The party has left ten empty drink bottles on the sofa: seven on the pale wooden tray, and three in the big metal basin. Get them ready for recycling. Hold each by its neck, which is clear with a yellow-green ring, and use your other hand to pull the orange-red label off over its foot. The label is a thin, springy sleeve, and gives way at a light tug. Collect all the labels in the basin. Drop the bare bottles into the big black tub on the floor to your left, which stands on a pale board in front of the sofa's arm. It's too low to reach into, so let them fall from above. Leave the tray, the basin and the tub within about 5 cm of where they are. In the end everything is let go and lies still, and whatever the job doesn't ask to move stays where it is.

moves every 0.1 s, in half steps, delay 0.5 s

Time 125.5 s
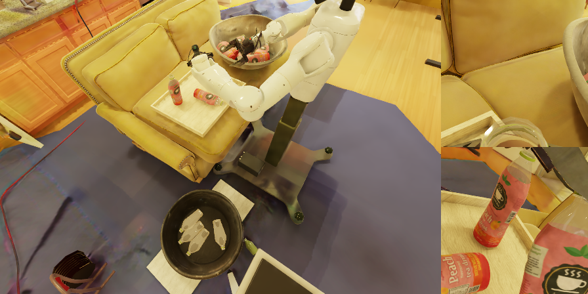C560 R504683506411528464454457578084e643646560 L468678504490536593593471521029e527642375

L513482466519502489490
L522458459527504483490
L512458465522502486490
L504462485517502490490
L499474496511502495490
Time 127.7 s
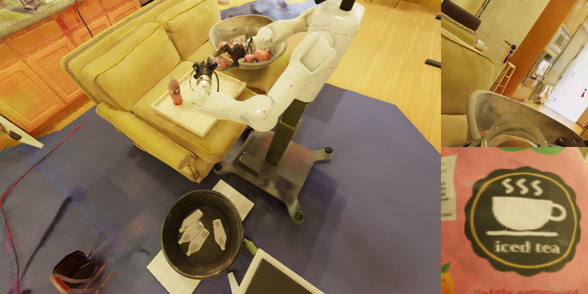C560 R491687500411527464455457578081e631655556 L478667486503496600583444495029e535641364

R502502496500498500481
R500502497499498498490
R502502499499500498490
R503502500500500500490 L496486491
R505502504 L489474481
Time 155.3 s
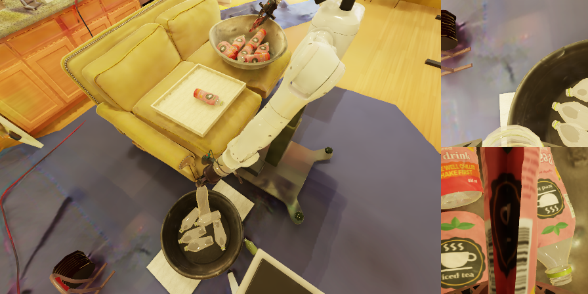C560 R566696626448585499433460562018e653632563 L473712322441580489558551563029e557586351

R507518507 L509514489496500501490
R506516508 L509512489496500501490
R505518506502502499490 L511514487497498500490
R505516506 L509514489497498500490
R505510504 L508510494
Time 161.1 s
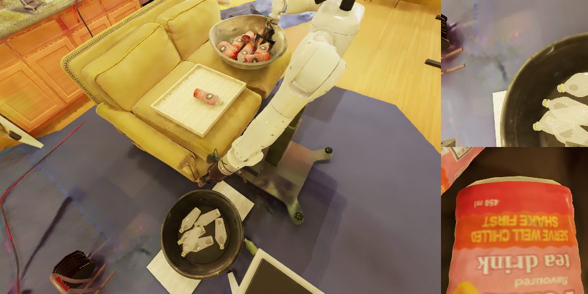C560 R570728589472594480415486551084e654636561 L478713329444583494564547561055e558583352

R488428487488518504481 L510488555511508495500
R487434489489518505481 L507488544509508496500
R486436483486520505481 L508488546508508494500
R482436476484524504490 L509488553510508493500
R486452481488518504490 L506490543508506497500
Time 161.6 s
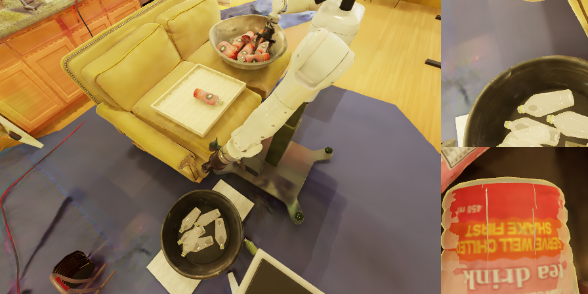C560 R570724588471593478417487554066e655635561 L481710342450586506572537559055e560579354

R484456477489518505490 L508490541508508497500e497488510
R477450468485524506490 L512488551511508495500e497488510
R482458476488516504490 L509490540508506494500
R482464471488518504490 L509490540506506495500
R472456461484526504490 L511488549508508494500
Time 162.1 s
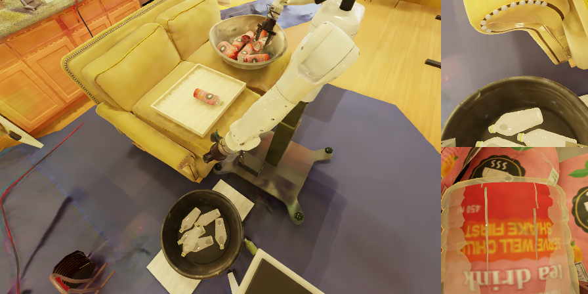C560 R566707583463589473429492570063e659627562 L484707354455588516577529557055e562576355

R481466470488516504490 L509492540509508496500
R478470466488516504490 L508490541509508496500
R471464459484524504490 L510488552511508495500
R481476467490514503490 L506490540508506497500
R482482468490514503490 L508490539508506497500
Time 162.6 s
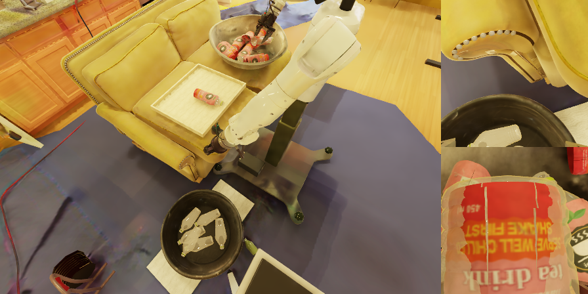C560 R560695575453583470447500585063e663620561 L486704366461588526582521554055e562574356

R470476458484524504490 L512486551509508496500
R465472448482526506490 L512482565513510493500
R466474446482526506490 L512484565513510493500
R463478445481526504490 L511484563513508493500
R462480444481526504490 L512484565513508493500
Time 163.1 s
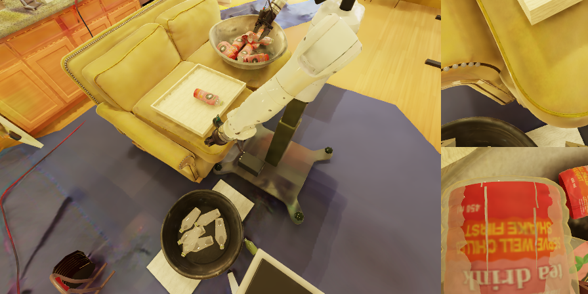C560 R554689568446578469459507591063e665614560 L488702375465588534585514551055e563573357

R461482442482526506490 L513484567514510495500
R462482441482526506490 L513486567514510495500
R461486442480526507490 L515486566514510495500
R458488442480526507490 L515484566514510495500
R458492439479526505490 L515484566513508493500
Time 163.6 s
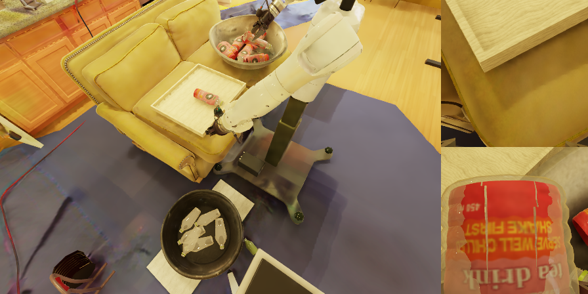C560 R545683556435570472483522596063e667609559 L492699389473585544589505546055e563573357

R458490439477526506490 L513484567513508493500
R458492439479526508490 L513484567514510495500
R458496439480528507490 L514486564514510495500
R459500436477528506490 L514486564514508495500
R459498436476526508490 L512484565514508495500
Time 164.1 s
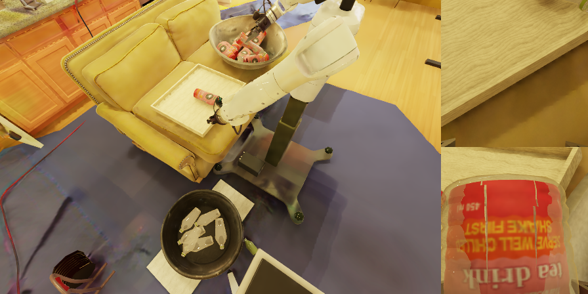C560 R535680543425562479506538592063e666612559 L495695405481581555592496539055e562574356

R458502439477528506490 L515484566514508495500
R458504439477528506490e446626480 L515484566514508495500
R457504437476528508490e438630466 L515486566514508495500
R456504443476530508490 L513486567514508495500
R457508440476528505490 L515486566514508495500
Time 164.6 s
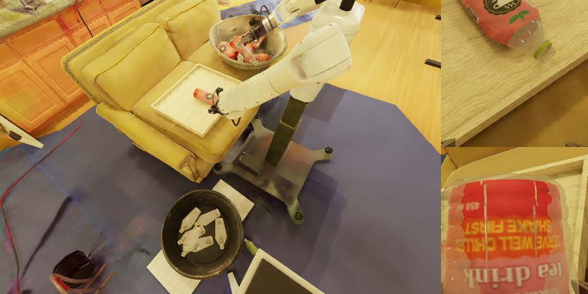C560 R523679529416554491528557577063e658630560 L499691422489574566594486531055e560578354

R458510439476528505490 L515486566514508495500
R459512446477530506490 L514488564514508495500
R463514448479526505490 L513490559514508495500
R474510464485516503490 L508494539508504497500
R479508474488512504490e473534455 L504496529506504498500e486514501
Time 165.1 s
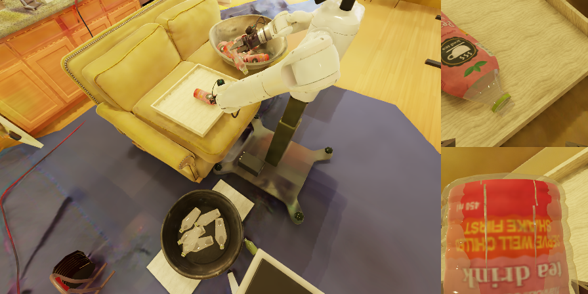C560 R512681515413549504543572555063e644657553 L502688438497567574595479523055e556584352

R479508481491516504490e473534453 L507498530506504498500
R481512477490514503490 L507498530508504497500
R485510479491510501490 L503498525506502498500
R488508487493510500490 L503500518
R489506488494508502490 L502502513503502500500
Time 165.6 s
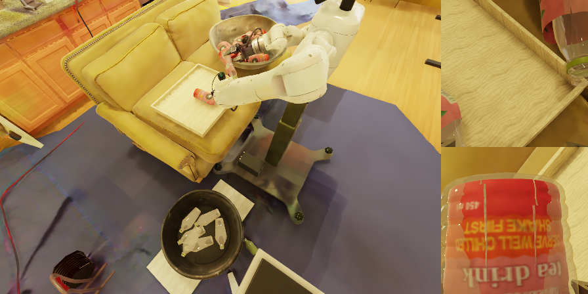C560 R504682506413546515548581534063e629673540 L504686450503560580595475516055e552591351

R489506488494506502490 L504504512
R490506490496506501490 L502504513503502498500
R490504490496508501490 L501504512
R491504491496506501490e493512473 L500502507
R496502495e500508483
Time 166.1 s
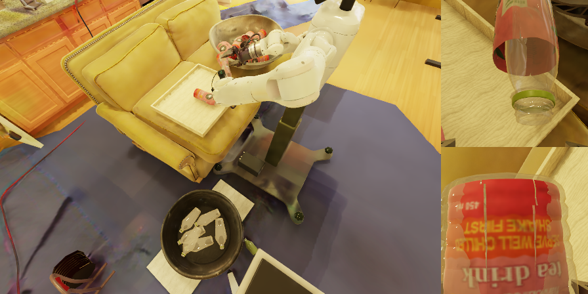C560 R500684501414546520550584522063e624678531 L506685456505557582595473513055e549595351

hold
R498496504
R497496502
R498496501
hold
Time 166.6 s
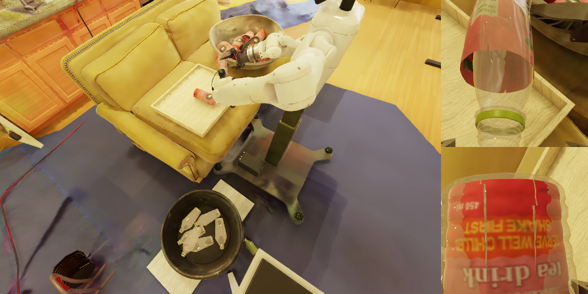C560 R499686499414547522551584517063e622680527 L506686458506555583595472512055e548598351

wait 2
L491516509502502503500
L480532517502504506500
L484532536502502506500
L491524549501502504500
L501516546501504504500
L497510534
L497504517501500502490
L499498506501500502490
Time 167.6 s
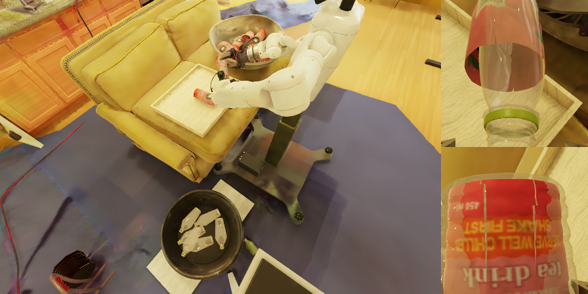C560 R499686499414546523550585517063e622680526 L504690461506555583596474510055e546604351

L497496500501500502481
L500496500500500500481
L500498500500502500481
L500498500500500500481
L500498500500500500481
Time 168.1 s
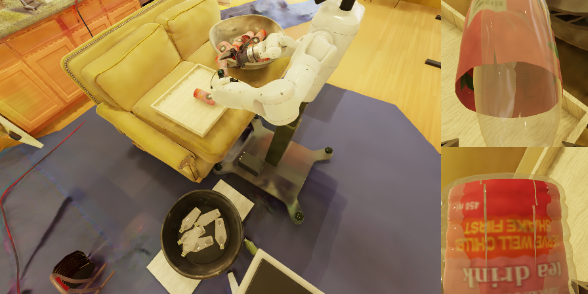C560 R499686499414546523550585517063e622680526 L504694469506555583597476508049e543614351

L500498500500500500481
L500500500500500500490
L500500500500500500490
R500500507 L501502487500500500490
R499500513 L501504474
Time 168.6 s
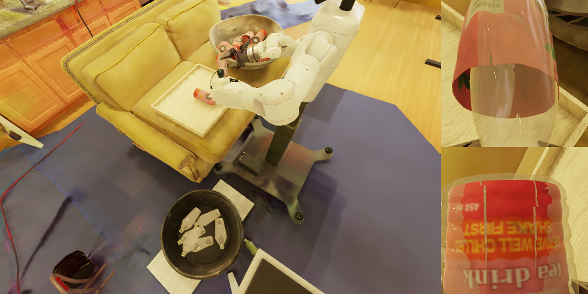C560 R499685499414546523550585517063e622680526 L503694469506555583597477508029e543614351

R498498531 L504512450
R497498551e517498510 L505522428
R497496561506508501490e515498507 L502528434
R496494557504508502490 L504528433494498499490
R496492542 L506522429
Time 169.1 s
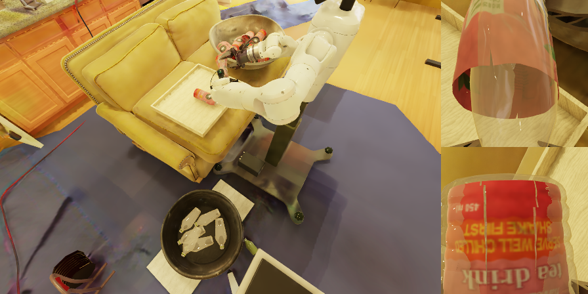C560 R499685498414546521550585517063e622680526 L503693467506554584597477508029e543611351

R497494537 L505522442
R500500500500500500481 L500500500500500500490
R500500500500500500481 L500500500
R500502500499500498481
R500504497499498498490 L504502495
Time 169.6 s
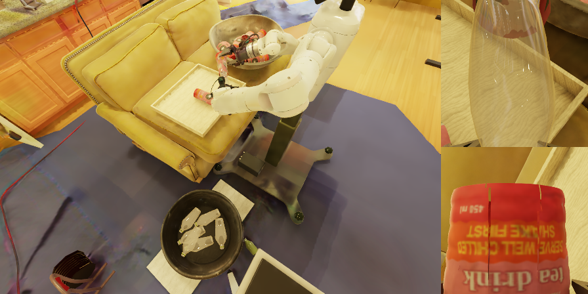C560 R498684506414546522550585517062e624679528 L504695455506554584597478507029e545604351

R502502499500500500490
R501506504500498500490 L508504497498500497490
R499510508500496500490 L513506493
R499506523 L513510466
R500500537 L511516440
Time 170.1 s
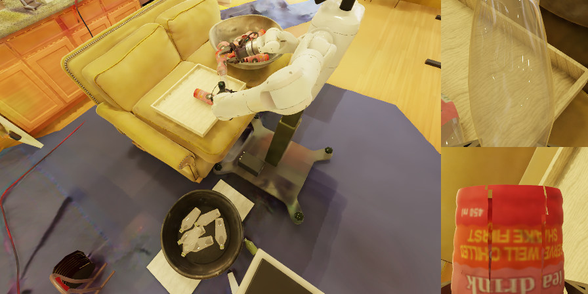C560 R498684509414546523550585517056e625679530 L504697450505554584597479508029e546601351

R499498533 L506516447
R509496540502500496481 L497518448495488496490
R520496555501496492481 L492516441495480496490
R529494568502496489481 L491522430492470499490
R534494564501496487481e531480529 L491522433492464499490
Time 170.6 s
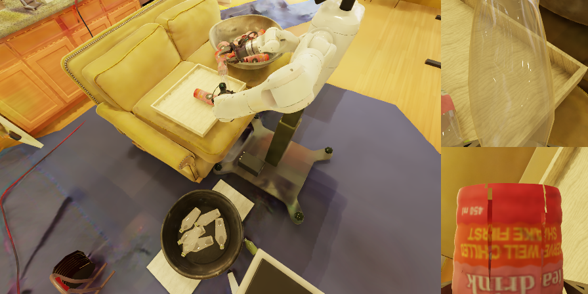C560 R498685511414546521550585518053e627678532 L506697446506554584597478507029e547599351

R539496558502494486481e533480525 L495522435492464496490
R544500557501496484490 L493524436492464496490
R546502558501496484490 L491524435492462496490
R545502556502496486490 L491522435492462496490
R546506558502496486490 L491522435493464497490
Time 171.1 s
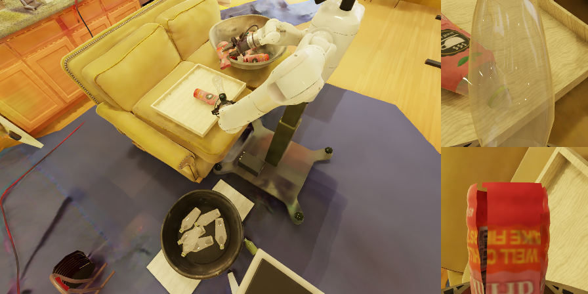C560 R503684524417553518556581520033e633673539 L502701430489558581594479528029e549590353

R547508555501496484490 L491522435493464497490
R548508557501496484490 L491524435494462495490
R547510555502496486490 L489522437494462495490
R548512557502498486490 L487522438493464497490
R547512555501496484490 L486522436493464497490
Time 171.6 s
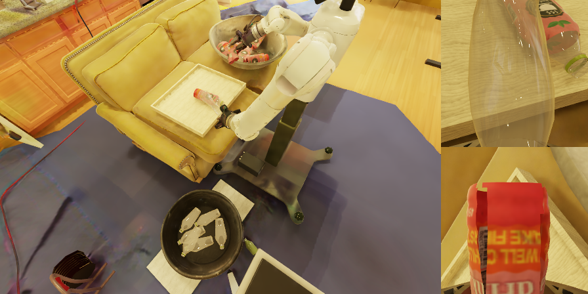C560 R514685537424563515565572524033e641666546 L497706413465563569579480558029e552584354

R547512555501496484490 L486522436495462496490
R550514555502498486490 L486522439495462496490
R550518553502498486490e534452517 L488522442495464496490
R549518554501498484490e530450518 L488522442498464497490
R549518554503498483490 L485522442498464497490
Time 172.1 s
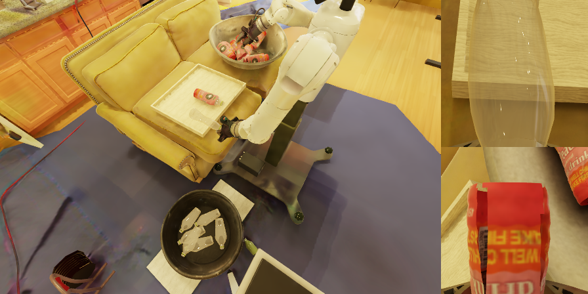C560 R526687550432573512572563528033e650657552 L493711396446568550554483582029e553583354

R547518552501496484490 L484524440495464496490e490512497
R549520551501496484490 L483522438495464496490e489514498
R549520554502498486490 L484522440498464497490
R548522549502498486490 L483522438496464498490
R549524548501498484490 L483522438496464498490
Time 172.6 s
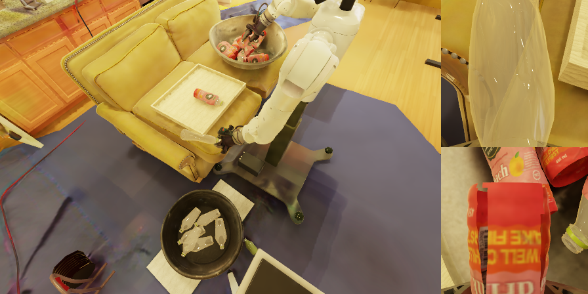C560 R538691562442581511579553531033e657647556 L488716380435571526523485596029e553585353

R548526549501498484490 L482522441498464497490
R548526549502498486490 L481522440498464497490
R548528547502498486490 L480522441498464497490
R547530545501500484490 L480522441498464497490
R544534545501500484490 L478520439496464498490
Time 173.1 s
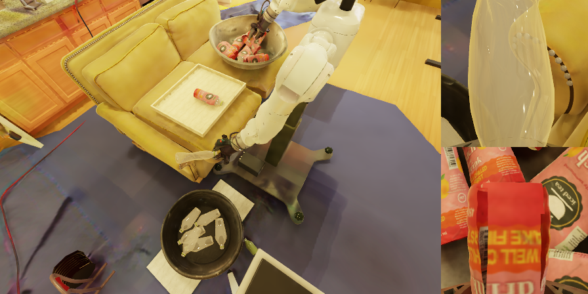C560 R549696573451587510583543535033e662640557 L485722365433574503492488599029e552589352

R544536545502498486490 L478520439496464498490
R544540545502498486490 L478522439498464497490
R544544540502498486490 L480522438498464497490
R536544533502498486490 L481518442499466498490
R526540526502500489490 L482516451499472498490
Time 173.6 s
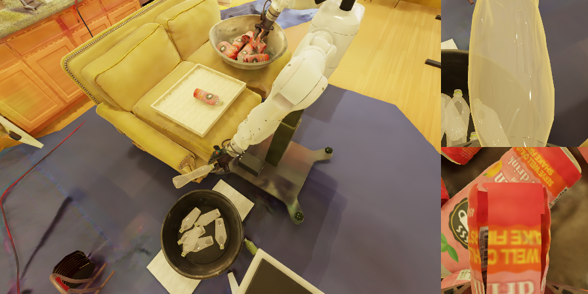C560 R561703585464593511588530538033e663635558 L480728347439576477456492590029e550596350

R518534519500500490490 L484512460497478500490
R511520509 L491506477498488501490
R508520504499500496490e495498504 L493506483500490500490
R506522505502500496490e495498504 L494508482499488498490
R509524506 L494508482499488498490
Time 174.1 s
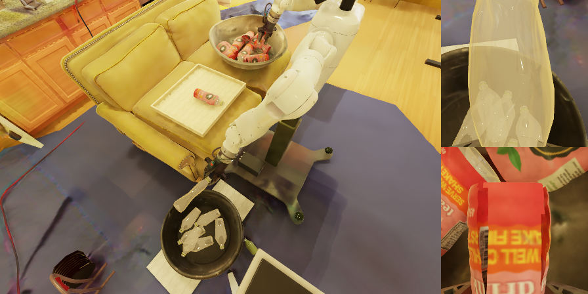C560 R570713595474596513590519540033e662636558 L477734332451577459431495573029e548604349

R507518503499500496490 L494506485500490500490
R507518503 L495506486500492500490
R502516503500500497490 L496506488500492500490
R504516502502500496490 L498506487502492499490
R503514500 L496506488499492498490
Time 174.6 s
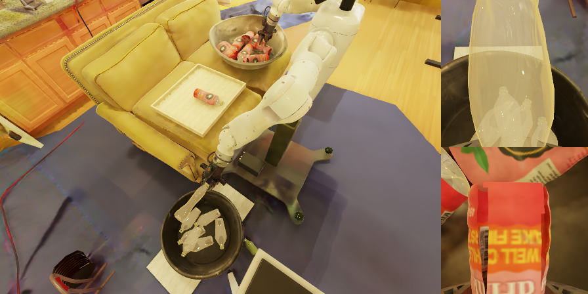C560 R572718597478597513590515541033e660639558 L475736327457577453424497564029e546609349

R504508502e496494505 L497504492
R503504500e498490504 L497502502
hold
hold
hold
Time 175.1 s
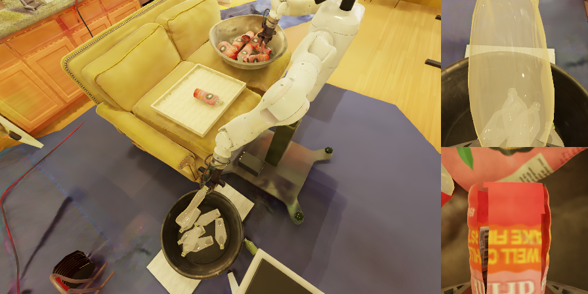C560 R573721597480597514590512541033e659641558 L475737324461577450419497559029e546611350

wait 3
R501502502499500498540 L500500500500500500528
R500506500499500498540 L500500500500500500528
R500506500500500500540 L500500500502500499519
R500504500500500500522
R501494502504490502509
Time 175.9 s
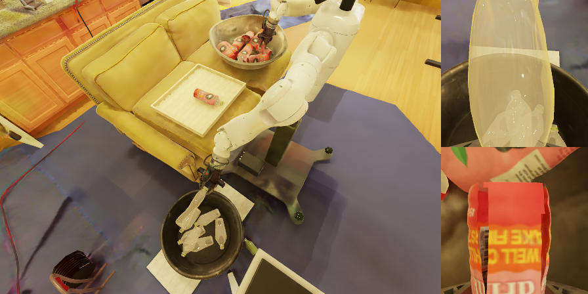C560 R573722597481597514590512541033e658640558 L474737323461577449419498558029e545612350

R501484502507482503500
R503478500512472503500
R499478498513464505500e527434507
R499480496513462505500
R500484497514464502500
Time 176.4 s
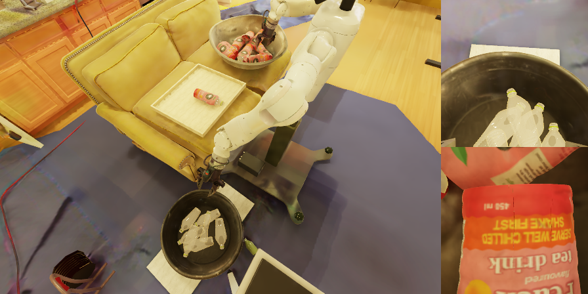C560 R573723597480597514589513543084e659638559 L474737323462577450419498558055e545612350

R495490494514462502500
R488490497512462503500
R486494498511464502500
R485498496511464502500
R483502497511462502500
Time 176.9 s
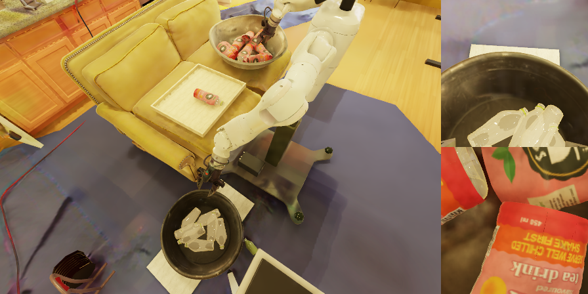C560 R572717598470594518572510568084e664626560 L474737323462577450419498558055e545612350

R484502499512462499500
R483502500510464500500
R477500502508464501500
R479502505510464500500
R478502504510464500500
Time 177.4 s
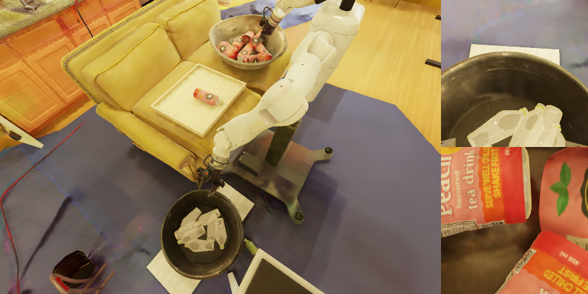C560 R567715597461591516543503590084e664620560 L474737323462577450419498558055e545612350

R480502502510464500500
R480502502507464500500
R480502502508464497500
R477500506509464499500
R475500503509464499500
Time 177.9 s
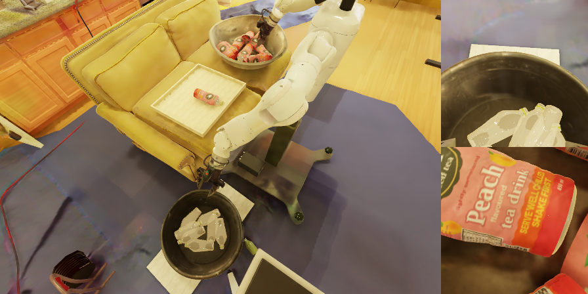C560 R562715597457590511513494599084e663626560 L474737323462577450419498558055e545612350

R479500505508464497500
R478498504508464497500
R480496507509464496500
R478496504508464494500
R478494504508464494500
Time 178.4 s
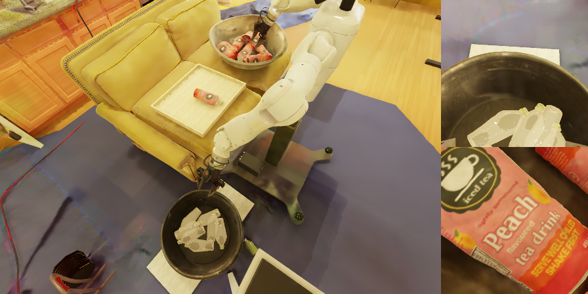C560 R557715597456590503479487597084e658632561 L474737323462577450419498558055e545612350

R476492505508464497500
R477492506506464495500
R486496505505480496500
R486498505505484496500
R488502504506476495500
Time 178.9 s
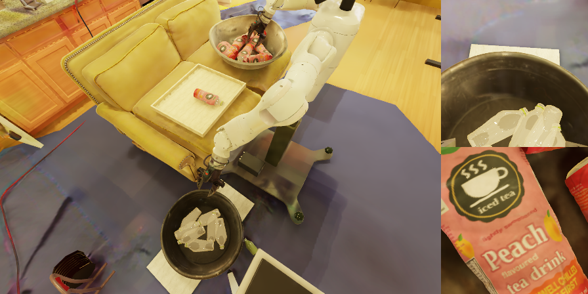C560 R552715597460592495446482582084e650636562 L474737323462577450419498558055e545612350

R483500500505476496500
R488504501505478496500
R491510501506476495500
R493512500506478495500
R494506499503488498500
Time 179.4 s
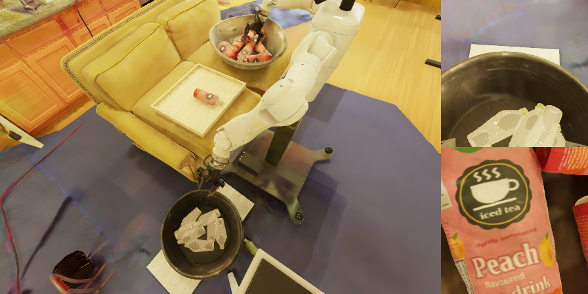C560 R548714597467594490424480562084e641639564 L474737323462577450419498558055e545612350

hold
hold
hold
hold
R500522497500498500500 L502494513500508500500
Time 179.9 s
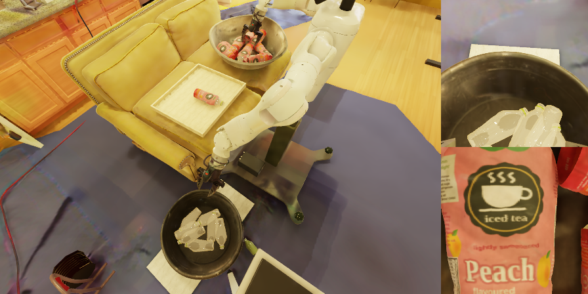C560 R547715597472595488414480547084e635640564 L474737323462577450419498558055e545612350

R503546493500496500500 L505488528502518499500
R497562490499494498500 L514486547503528498500
R490562490499494498500 L519484558504534495500
R489550491 L522482565504536492500
R494538495500498500500 L521480564504534492500
R496520498500498500490 L523480562504534495500
R499508498500500500490 L523480562504536495500
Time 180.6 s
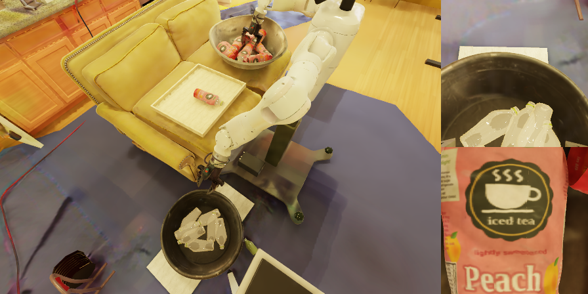C560 R546722596472595488412480544084e633641563 L474734328456578455426496567055e547607350

R499478498498500501481 L524482561504536495500
R498454494498500501481 L522480561504534495500
R491436487497498507481 L520484552502528496500
R485430476495496511481 L517486544502524496500
R487430472494496512481 L516488543502524496500
